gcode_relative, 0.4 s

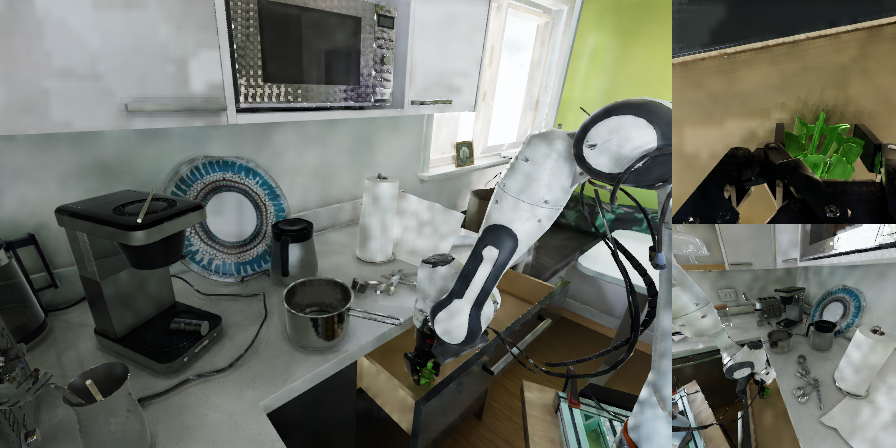R 388 -152 -131, -2 0 -100, 62 79 -1, 59. Camera 327 536 547, 40 -85 -36, -91 -42 0

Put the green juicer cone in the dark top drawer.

G91 G1 X0.2 Y-0.4 Z-3.9 A0.0 B0.0 C0.0 S19.4
